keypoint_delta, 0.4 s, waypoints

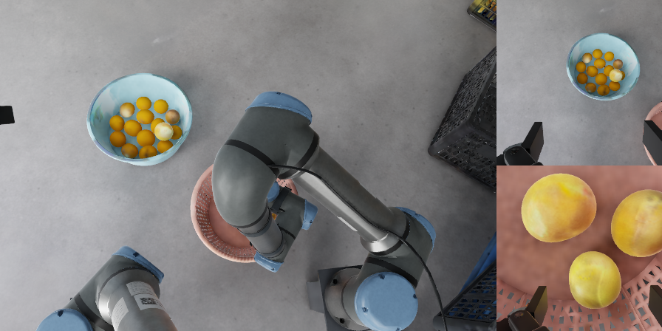R 124 1244 245, 10 100 -2, 52 -4 85, 88. L -416 545 263, -5 88 48, 100 1 10, 88. Camera 1323, 5 95 32, 100 -5 0

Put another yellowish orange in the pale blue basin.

R506550498501500500500501500
